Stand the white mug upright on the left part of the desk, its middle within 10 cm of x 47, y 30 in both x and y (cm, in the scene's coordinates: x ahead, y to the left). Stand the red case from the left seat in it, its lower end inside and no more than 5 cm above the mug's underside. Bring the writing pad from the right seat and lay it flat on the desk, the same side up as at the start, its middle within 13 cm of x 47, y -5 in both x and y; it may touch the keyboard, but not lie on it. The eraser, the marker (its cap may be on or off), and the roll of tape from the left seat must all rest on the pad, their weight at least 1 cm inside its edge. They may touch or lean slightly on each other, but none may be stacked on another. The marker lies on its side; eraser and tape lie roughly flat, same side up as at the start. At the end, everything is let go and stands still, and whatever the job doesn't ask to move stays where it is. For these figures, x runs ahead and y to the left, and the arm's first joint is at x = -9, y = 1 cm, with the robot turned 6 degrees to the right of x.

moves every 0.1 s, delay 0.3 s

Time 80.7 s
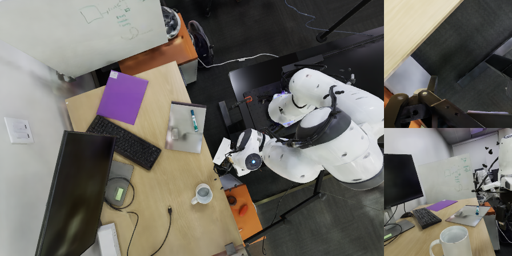C585 R551776238487599505543501590087e587611248

R498499500
hold
hold
hold
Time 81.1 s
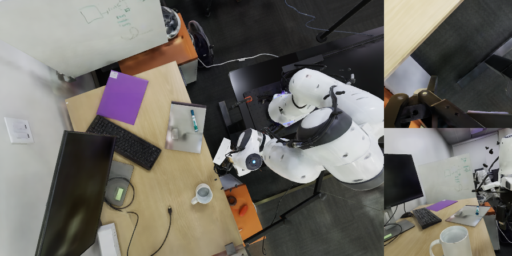C585 R551776238486599505543501590087e588611248

hold
R500500498e500500500
R501502493500498500500e500502497
R503506485501495500500e501506493
R506512476502492499500e502511487
R509519468504490499500e503517480
R512527464506488499500e503524474
R514534460508486500500e505531468
R515540458509484502500e506537464
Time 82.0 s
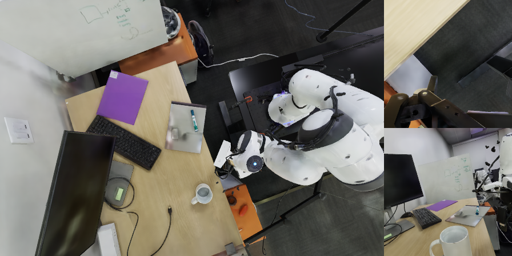C585 R551776233486599504538502592087e589612247

R514544457509483504500e508542461
R512547456509481507500e511547460
R510549455509480509500e514550460
R509551453508479512500e518553461
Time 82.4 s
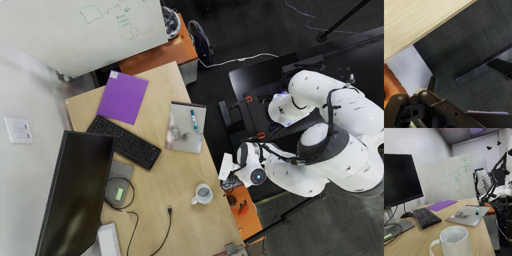C585 R556782221485599506523498597087e592617240

R508552450506478514500e521555462
R507551448504478516500e523557465
R506551445501478516500e525558468
R507549442498478517500e526558472
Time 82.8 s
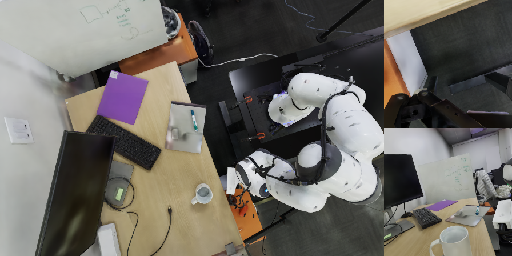C585 R562792208476597508502492600087e597627231

R508547439495478516500e526558476
R510544438492478516500e525556480
R511541438490479514500e524554483
R513538439489481512500e523551487
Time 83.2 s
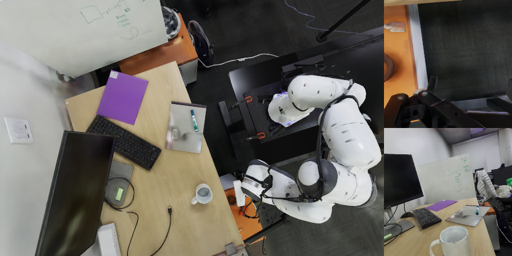C585 R566803193461592502479489597087e605640222

R515534442488483510500e521548490
R516531448488485508500e518543492
R515527455489487506500e514538495
R512523465491490504500e510532496
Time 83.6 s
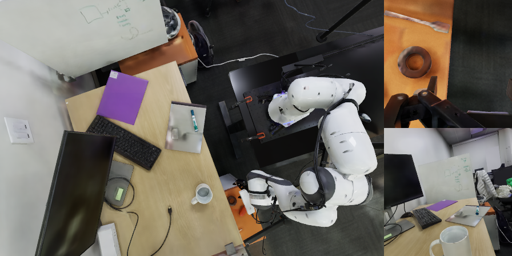C585 R571812176451586486459492591087e613652218

R507518475493493503500e505525498
R502514485495497502500e501518499
R499511492496499501500
R498509495496500501500
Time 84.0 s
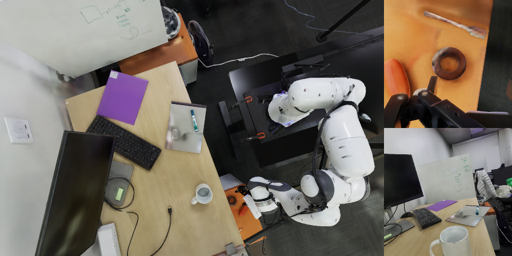C585 R576817164450582472448497585087e618660216

R498508497497500501500
R498508498497500501500
R498509498
R499508499
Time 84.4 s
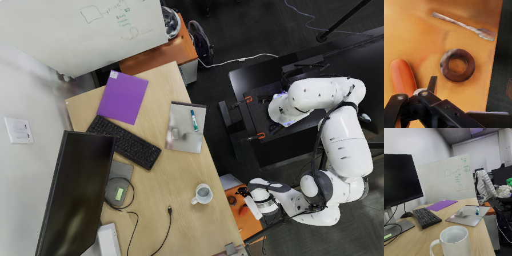C585 R577818161449581470446498584087e619662216

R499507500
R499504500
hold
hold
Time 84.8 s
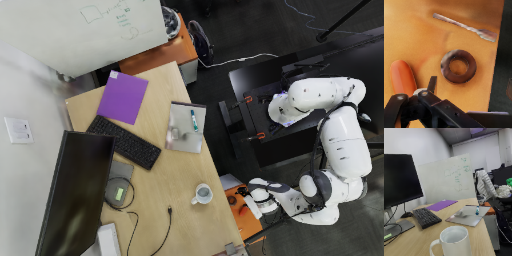C585 R577819161449580468445499584087e619663216

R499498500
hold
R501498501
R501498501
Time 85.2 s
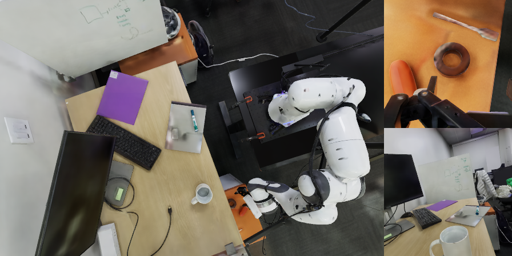C585 R576820161449579467446499584087e619664216

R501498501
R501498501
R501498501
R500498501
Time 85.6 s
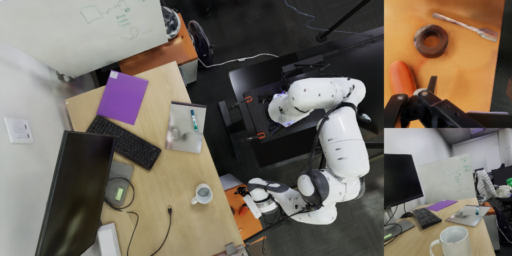C585 R576820161449579467446500584087e618664216

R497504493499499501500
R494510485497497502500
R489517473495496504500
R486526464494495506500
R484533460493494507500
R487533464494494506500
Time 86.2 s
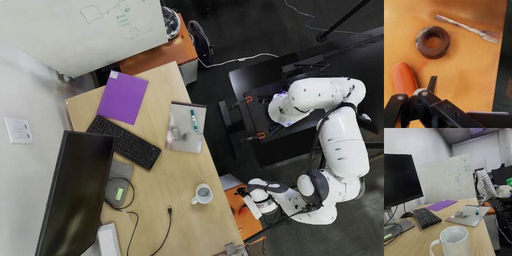C585 R576820159448578466445500583087e618666216

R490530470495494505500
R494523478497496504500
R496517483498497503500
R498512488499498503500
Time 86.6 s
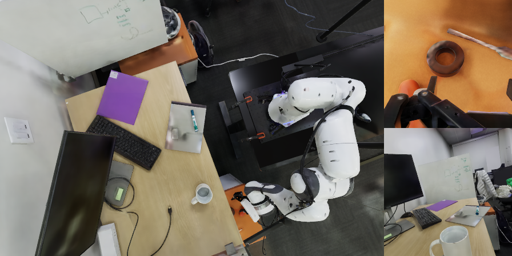C585 R572825149445573459441502581087e617674216

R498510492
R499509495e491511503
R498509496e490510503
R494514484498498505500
